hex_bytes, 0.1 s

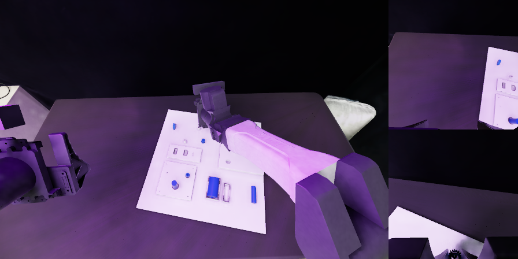R 37 514 367, -19 58 79, 97 2 23, 17. L -254 323 100, -6 68 73, 100 0 8, 74. Camera 554, 0 85 52, 100 0 0

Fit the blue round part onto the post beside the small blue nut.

7FF7FC80A7FD7F27FBFFF80080080080080080000A
